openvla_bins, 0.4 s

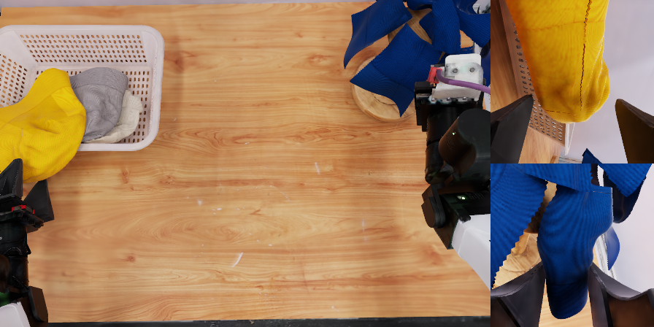R 340 -127 686, 23 -86 45, 90 2 -43, 42. L -389 25 726, -26 -86 43, -5 -43 -90, 85. Camera 823, 0 -28 -96

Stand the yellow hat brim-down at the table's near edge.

128 129 128 128 128 128 0 128 128 129 128 128 128 254
